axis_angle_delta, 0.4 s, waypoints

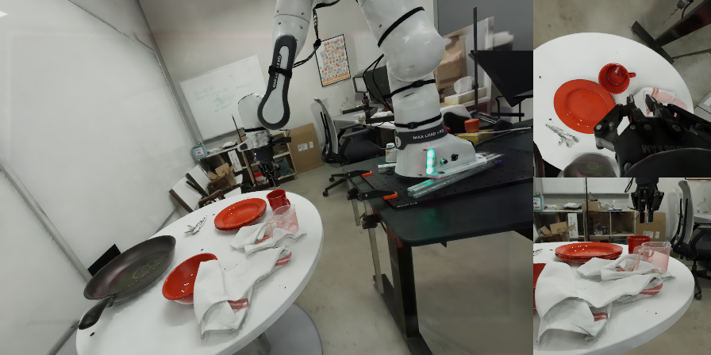R 494 -65 149, 1 -1 -100, -65 76 -1, 32. Camera 354 685 428, 20 -93 -30, -95 -11 -30

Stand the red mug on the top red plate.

position: 4.5 -9.9 -1.7; rotation: 0.64 0.58 -0.50 3.2; gripper: 3.2
